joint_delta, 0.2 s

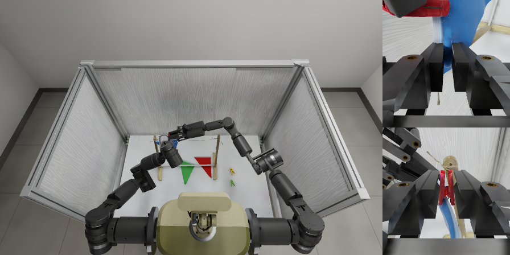R joints -24 103 62 -27 87 71 -70, 528 166 488, -3 93 -35, 98 -3 -17, 16. L joints -138 -106 150 -107 1 140 25, 492 221 464, 53 22 -82, -83 -8 -55, 8. Camera -124 26 1543, 56 2 -83, 1 -100 -1

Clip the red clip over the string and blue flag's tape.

R505500484512520495494499 L500500500500500500500492
